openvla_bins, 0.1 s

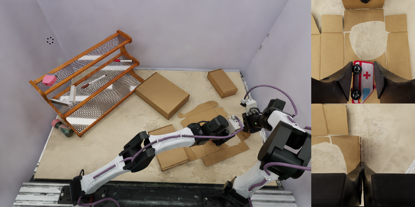R 458 130 907, -19 12 97, 93 -28 22, 1. L 334 164 874, 78 8 63, 35 78 -52, 37. Camera 856, 0 -56 -83

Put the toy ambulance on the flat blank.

128 128 128 128 128 128 0 128 131 132 128 128 128 62
